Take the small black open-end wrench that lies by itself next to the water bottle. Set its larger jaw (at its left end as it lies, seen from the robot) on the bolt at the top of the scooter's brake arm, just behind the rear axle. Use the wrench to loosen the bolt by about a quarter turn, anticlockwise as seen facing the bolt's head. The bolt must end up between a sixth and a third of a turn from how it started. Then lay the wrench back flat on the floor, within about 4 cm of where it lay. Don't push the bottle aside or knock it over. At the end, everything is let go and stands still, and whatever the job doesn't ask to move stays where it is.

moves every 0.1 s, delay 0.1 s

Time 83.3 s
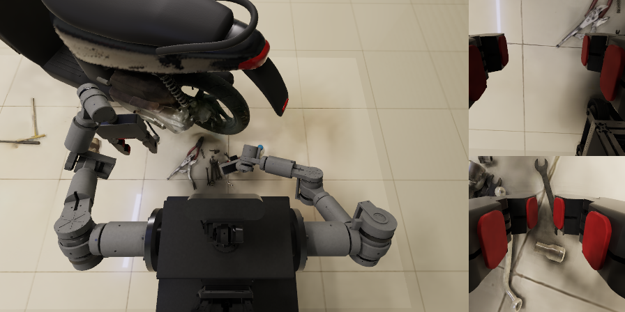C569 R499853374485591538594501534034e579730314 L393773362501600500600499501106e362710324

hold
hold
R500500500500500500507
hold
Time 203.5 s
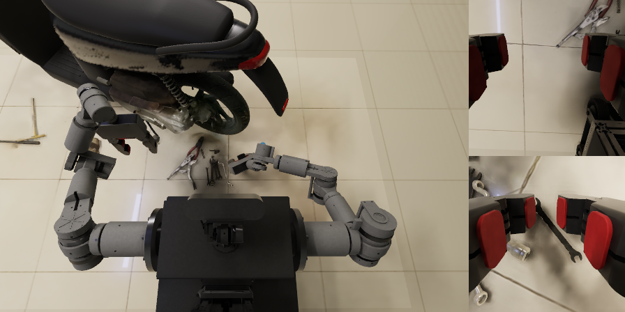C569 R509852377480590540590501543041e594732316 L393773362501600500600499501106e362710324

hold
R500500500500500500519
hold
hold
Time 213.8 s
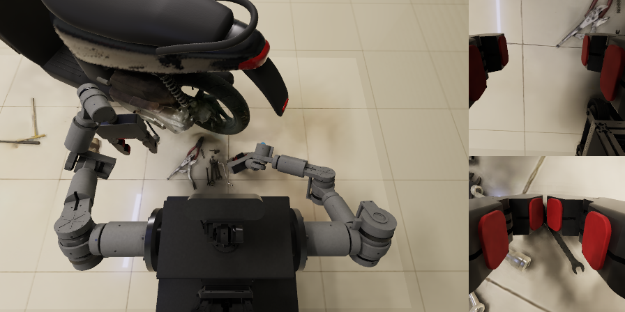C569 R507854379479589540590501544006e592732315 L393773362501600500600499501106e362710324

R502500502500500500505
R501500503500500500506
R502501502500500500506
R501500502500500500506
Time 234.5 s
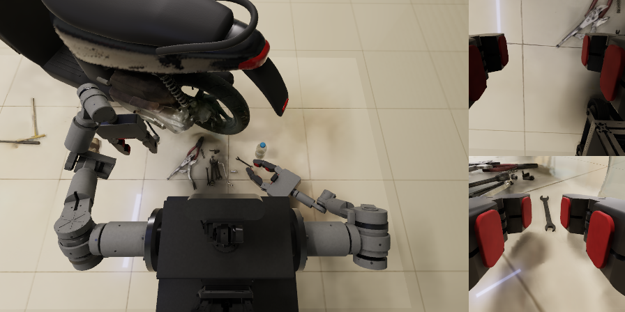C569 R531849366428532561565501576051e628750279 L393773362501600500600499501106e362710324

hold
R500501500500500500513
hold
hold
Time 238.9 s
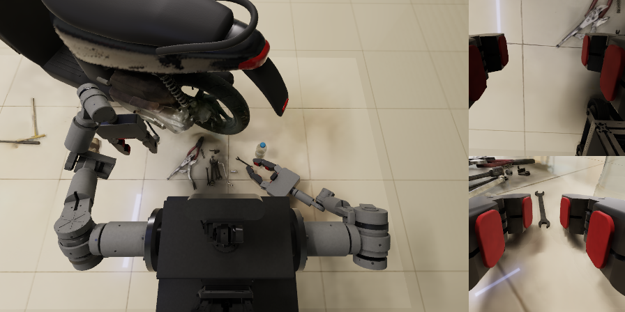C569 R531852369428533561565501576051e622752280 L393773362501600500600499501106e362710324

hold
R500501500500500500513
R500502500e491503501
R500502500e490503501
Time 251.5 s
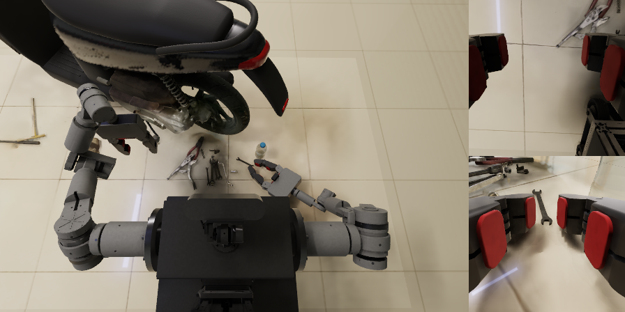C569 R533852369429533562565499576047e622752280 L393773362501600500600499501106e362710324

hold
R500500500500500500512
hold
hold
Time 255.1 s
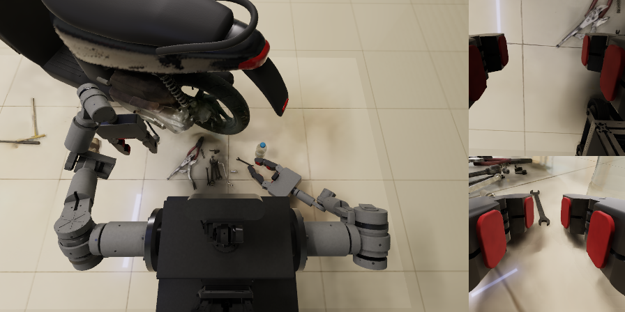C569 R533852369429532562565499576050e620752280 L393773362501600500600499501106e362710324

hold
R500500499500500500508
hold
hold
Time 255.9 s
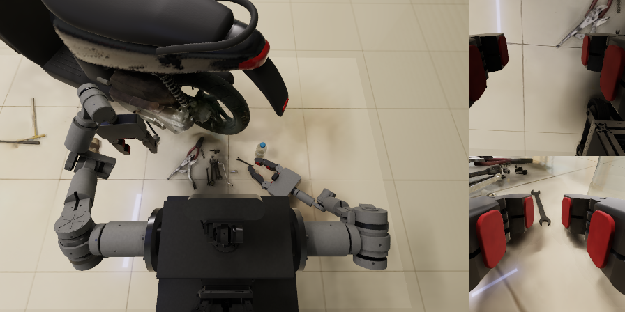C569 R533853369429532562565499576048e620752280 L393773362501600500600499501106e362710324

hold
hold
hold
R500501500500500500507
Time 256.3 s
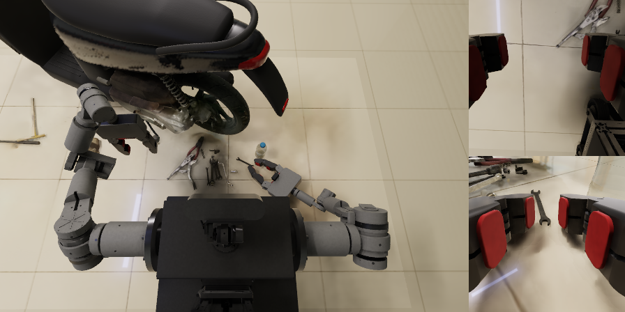C569 R533853369429532562565499576047e620752280 L393773362501600500600499501106e362710324

hold
hold
hold
hold
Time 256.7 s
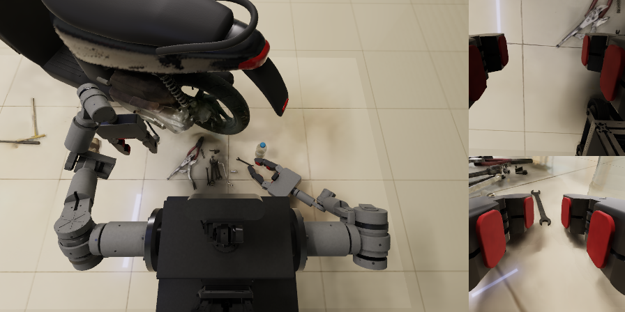C569 R533853369429532562565499576047e620753280 L393773362501600500600499501106e362710324

R501500500500500500507
hold
hold
R499500499500500500506
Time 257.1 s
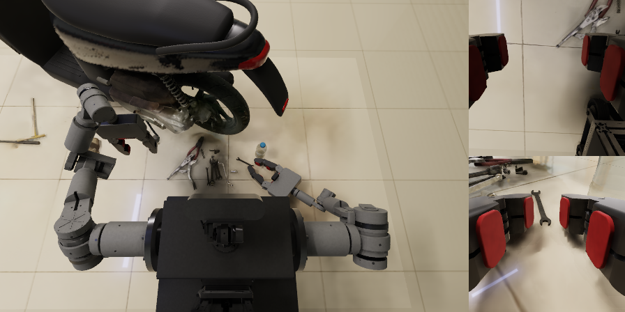C569 R533852369429532562565499576049e620753280 L393773362501600500600499501106e362710324

hold
R501500500500500500508
hold
hold
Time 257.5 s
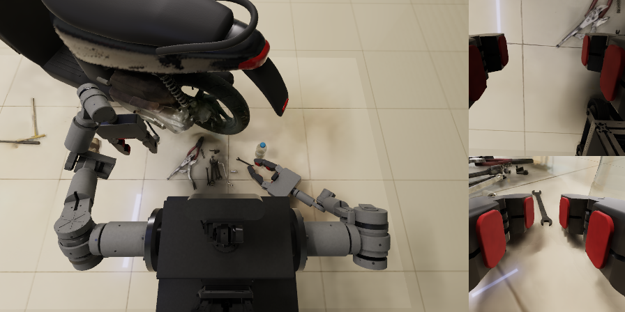C569 R533853369428532562565499576047e620753280 L393773362501600500600499501106e362710324

R500500500500500500505
hold
R500500500500500500508
hold
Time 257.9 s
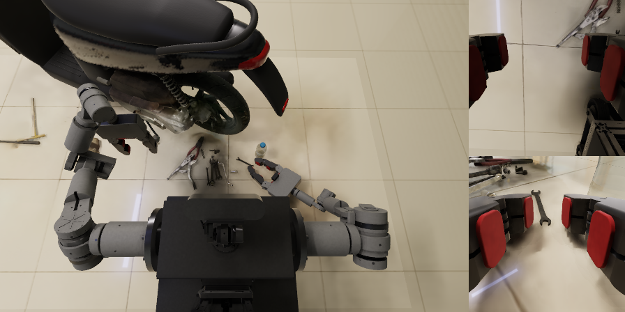C569 R533853369429532562565499576048e620753280 L393773362501600500600499501106e362710324

hold
hold
hold
R500500500500500500508
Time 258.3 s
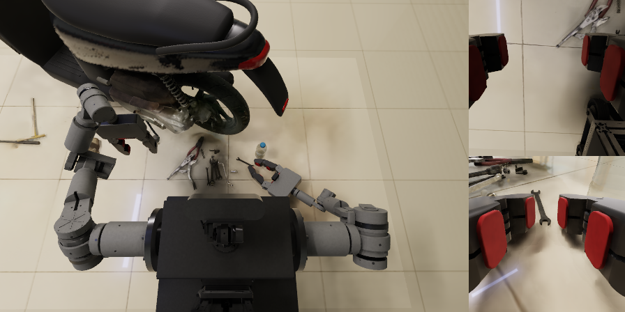C569 R534853369429532562566499576047e620753280 L393773362501600500600499501106e362710324

hold
hold
hold
R500498500500500500510
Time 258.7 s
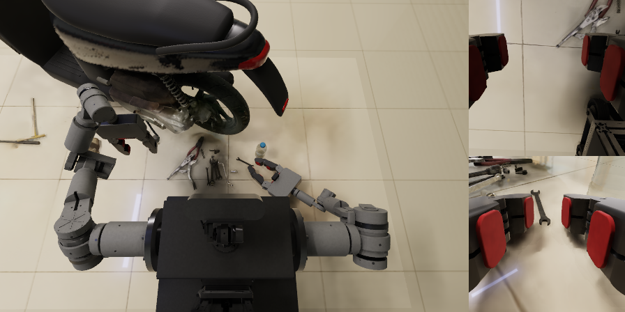C569 R534853369429532562566499576046e621752280 L393773362501600500600499501106e362710324

R499496499500500499518
R499497498
R500499498500500500513
R500499498
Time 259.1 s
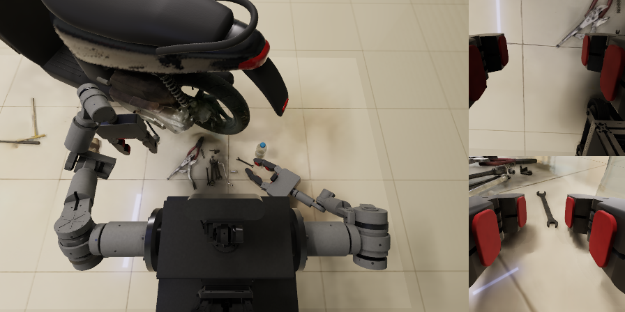C569 R532852367428533561565499576060e623752280 L393773362501600500600499501106e362710324

R499499499500500501506
R499500498500500500508
R498500498
R498499498500500500512
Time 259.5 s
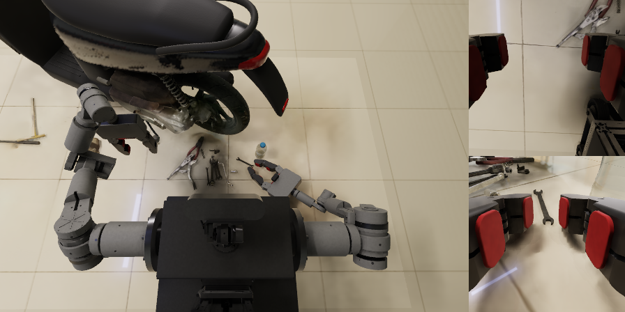C569 R533852367429533562565498576054e624752279 L393773362501600500600499501106e362710324

hold
hold
R500499500500500501514
hold
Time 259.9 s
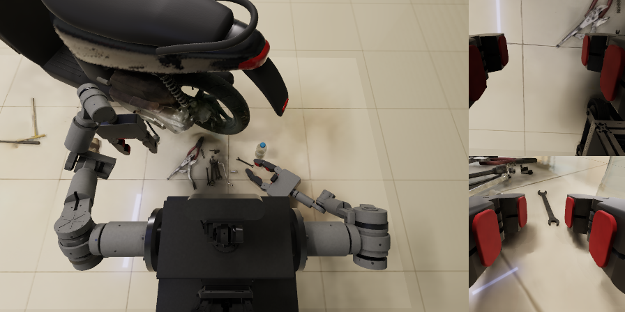C569 R532852367428533562565498576061e624752279 L393773362501600500600499501106e362710324

hold
R500500500500500500517
hold
R500500500500500500507
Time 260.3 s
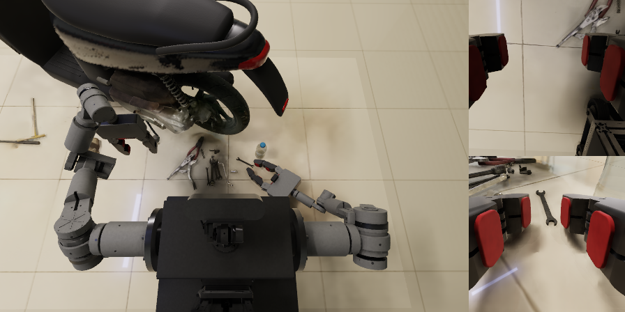C569 R532852367428532562565498576055e624752279 L393773362501600500600499501106e362710324

R500500500500500500507
hold
R500500500500500500513
R500501500
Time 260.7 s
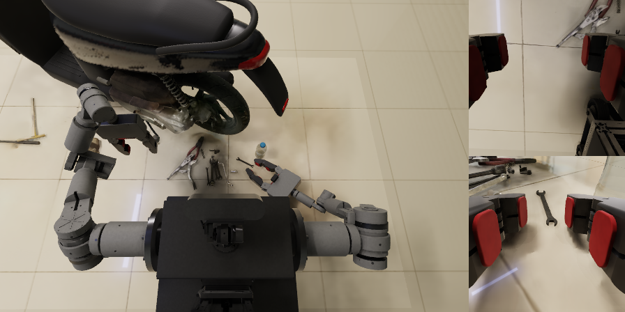C569 R532852367428532562565498576063e624752279 L393773362501600500600499501106e362710324

R499501500
R500502500500500500513
hold
R500502500500500500508
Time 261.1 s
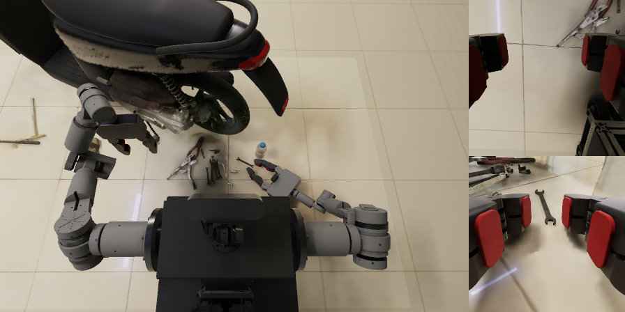C569 R533852367429532562565498576055e623752279 L393773362501600500600499501106e362710324

R499502500500500500507
hold
R500501499500500500513
R500502499
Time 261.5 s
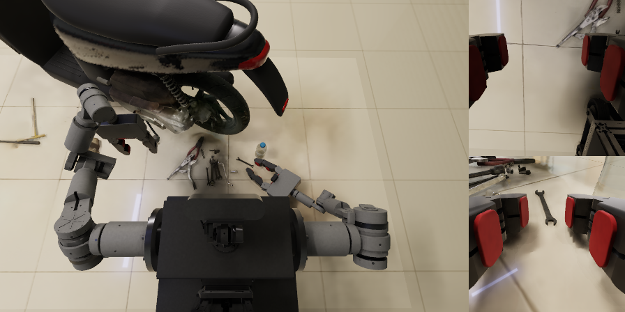C569 R532852367429532562565499576058e622752279 L393773362501600500600499501106e362710324

R500502500500500500505
R500502499
R500502500
R499503499
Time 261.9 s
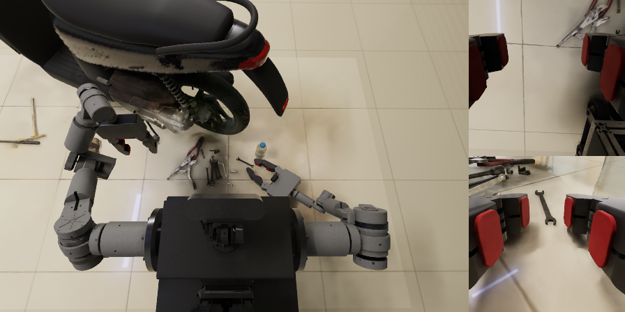C569 R532852367428532562565499576059e621753279 L393773362501600500600499501106e362710324

R501503500
R499503499500500499507
R500504497
R501500499500500500508
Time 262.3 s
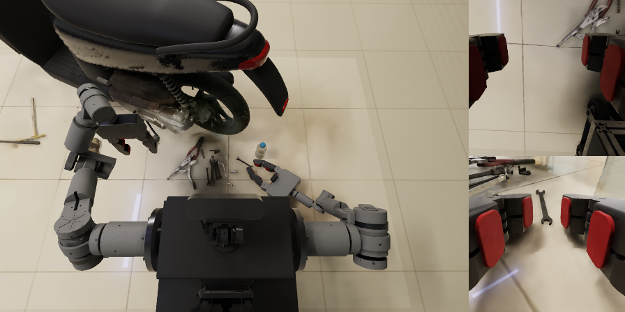C569 R532852368429532563566500575055e620753279 L393773362501600500600499501106e362710324

R501502498
R500503498500499499505
R500503499
R500503499
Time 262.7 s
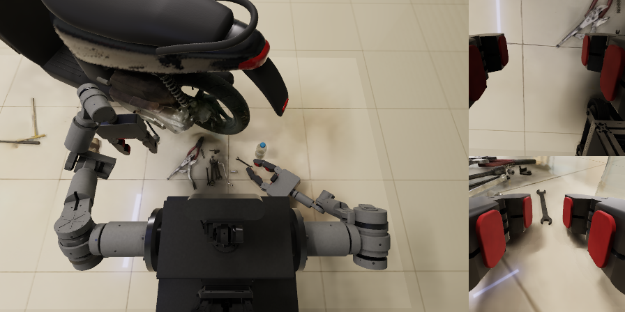C569 R532853367428532562565500576057e620753279 L393773362501600500600499501106e362710324

R500503499
R501503499
R501504499
R501504500
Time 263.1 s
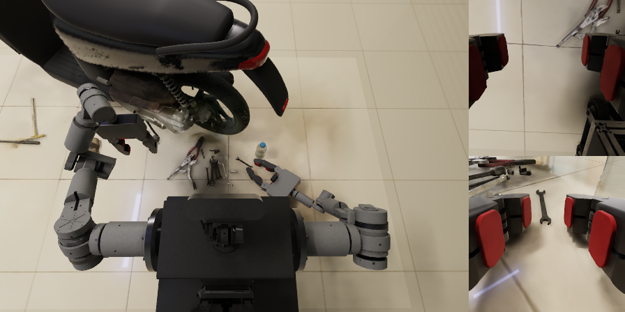C569 R532853367428531562565500576058e619753279 L393773362501600500600499501106e362710324

R500504499
R502508493e495502498
R502502498501500499506
R500500500500500500500
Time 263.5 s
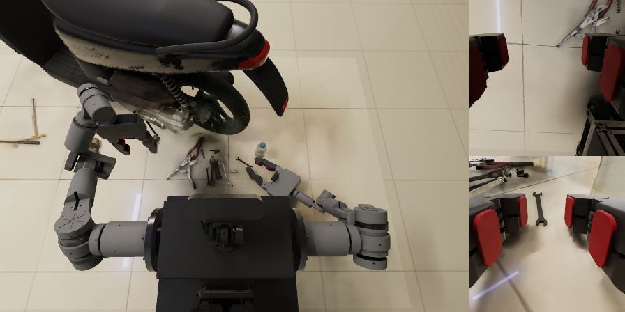C569 R533852368428531563566500575062e619753279 L393773362501600500600499501106e362710324

R500500500500500500500
R499503497500499499513
R499502498
R500501499500500500507
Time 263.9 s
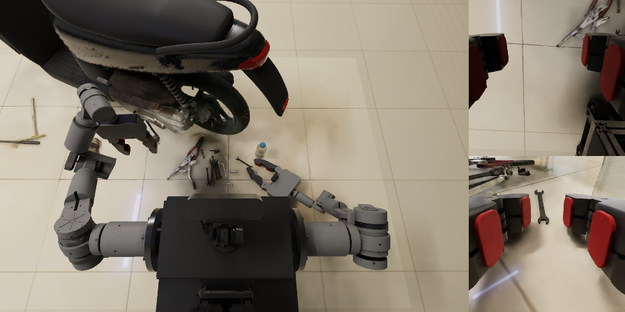C569 R532852368428531562566500575061e618753279 L393773362501600500600499501106e362710324

hold
hold
R500500500500500500513
hold
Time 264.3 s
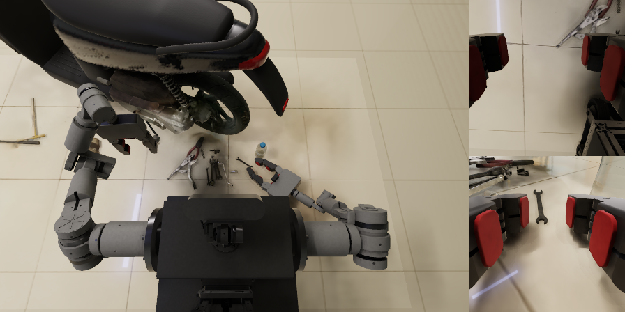C569 R533852368428531563566500575060e618753279 L393773362501600500600499501106e362710324

R500501499500500500506
hold
hold
hold
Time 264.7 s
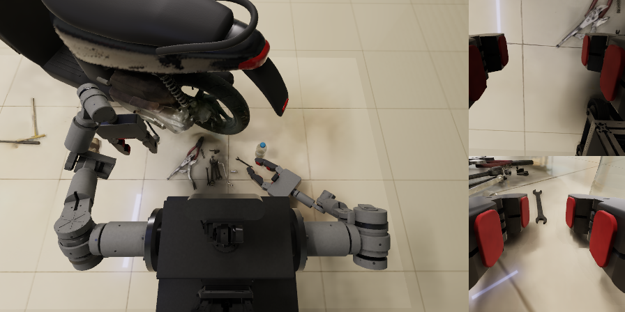C569 R533852368428531563566500575062e618753279 L393773362501600500600499501106e362710324

hold
R500500500500500500507
hold
hold
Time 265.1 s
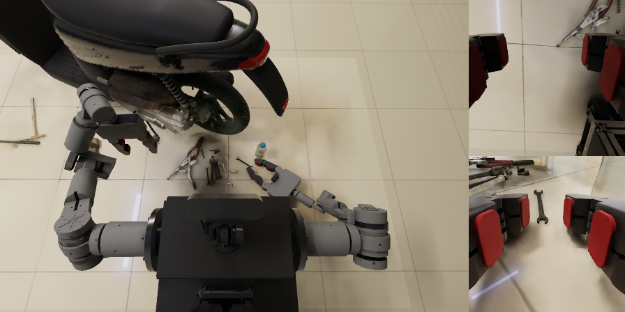C569 R533852368428531563566500575060e618753279 L393773362501600500600499501106e362710324

hold
hold
R499500500500500500508
hold
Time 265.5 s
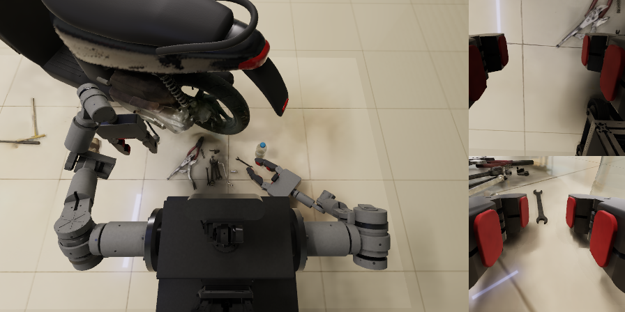C569 R533852368428531563566500575060e618753279 L393773362501600500600499501106e362710324

hold
hold
hold
R500500499500500500508
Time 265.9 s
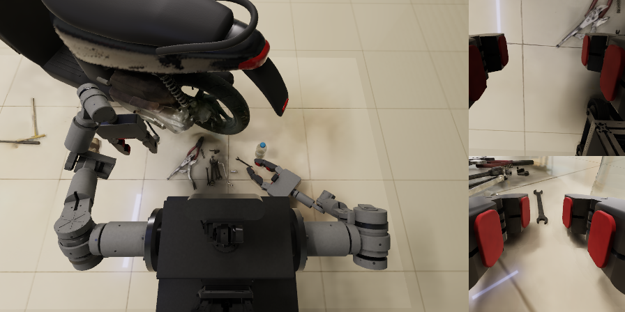C569 R533852368428531563566500575060e618753279 L393773362501600500600499501106e362710324

hold
R500500500500500500505
hold
hold
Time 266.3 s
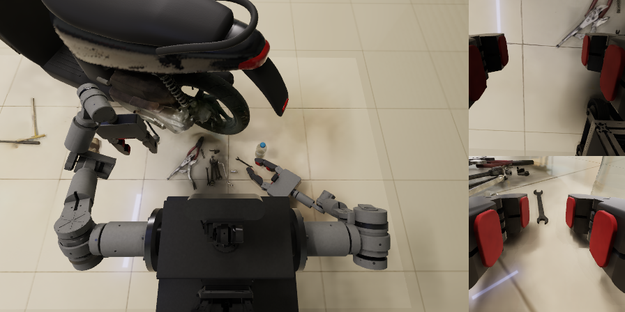C569 R533852368428531563566500575061e618753279 L393773362501600500600499501106e362710324

R500500500500500500506
hold
R500500500500500500507
hold
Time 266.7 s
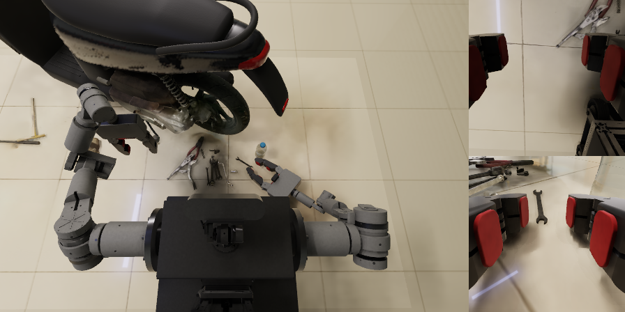C569 R533852368428531563566500575061e618753279 L393773362501600500600499501106e362710324

hold
hold
hold
R500500500500500500507
